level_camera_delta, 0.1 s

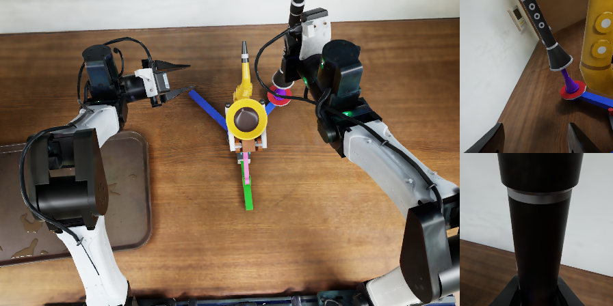R 124 622 491, -29 22 93, 95 -2 30, 22. L -95 721 457, 96 8 28, 22 45 -87, 44. Camera 890, 0 93 36, 100 0 0

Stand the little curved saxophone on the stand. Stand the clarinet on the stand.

R502493494505500502486 L500500500500500500499
